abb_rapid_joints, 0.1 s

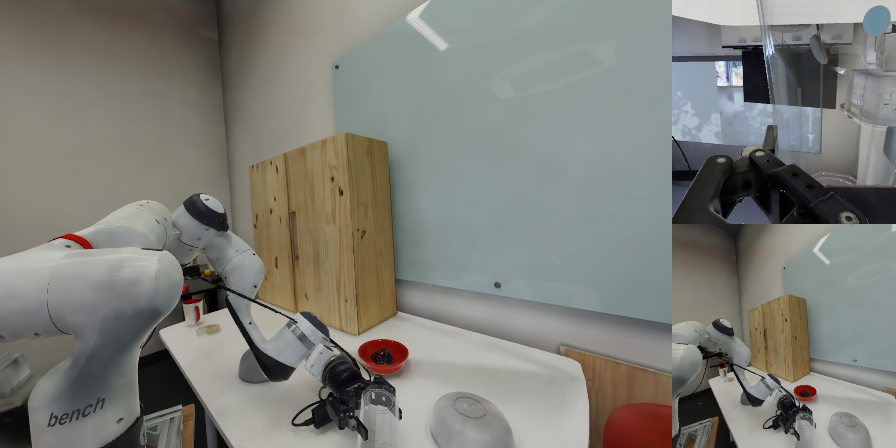R joints 79 70 -48 -125 -25 123 144, 438 -73 103, 5 -100 -8, 100 5 2, 78. Camera 156 -485 511, 45 89 -5, 89 -45 -6
MoveAbsJ [78.5,70.3,-48.0,-125.2,-25.5,123.5,144.3], vmax, fine, tool0;
g_MoveTo 78.3;

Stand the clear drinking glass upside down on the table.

MoveAbsJ [77.3,69.7,-46.0,-123.1,-23.8,122.7,142.8], vmax, fine, tool0;
g_MoveTo 38.0;
